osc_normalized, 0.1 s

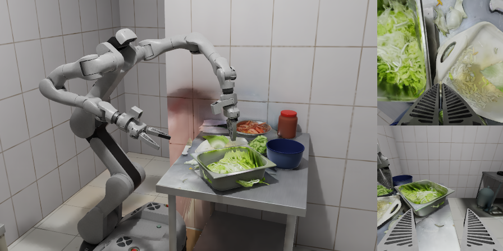R 341 -268 184, 94 -1 -35, -1 -100 1, 119. L 607 26 129, 17 -5 -98, -61 78 -14, 5. Camera 972 -1673 828, -32 88 -34, 94 34 0

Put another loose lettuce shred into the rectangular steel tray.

[0.000, 0.000, 0.000, 0.000, 0.000, 0.000, -0.98, 0.010, -0.111, 0.070, -0.037, -0.021, 0.049, 0.93]
